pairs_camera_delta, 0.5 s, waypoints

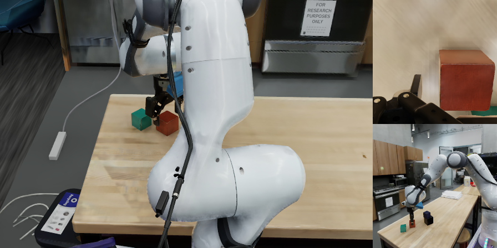R -58 -14 1399, 1 82 58, -70 41 -58, 88. Camera 844, 0 -81 -58

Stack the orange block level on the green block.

position x=-1 y=+8 z=+7 rotation rx=+0.4 ry=+0.0 rz=+0.2 grip=+1
